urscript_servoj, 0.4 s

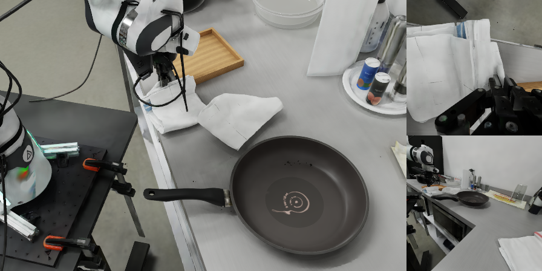R joints 20 26 30 -146 -21 169 27, 393 -222 58, 12 12 -99, 74 65 17, 9. Camera -423 -513 870, 62 13 -77, 21 -98 0
servoj([0.3544, 0.4477, 0.5284, -2.5478, -0.3607, 2.9443, 0.4657])
rq_move(228)

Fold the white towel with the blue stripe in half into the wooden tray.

servoj([-0.4182, 0.4765, 1.2677, -2.6099, -0.0171, 2.7993, 0.0823])
rq_move(255)
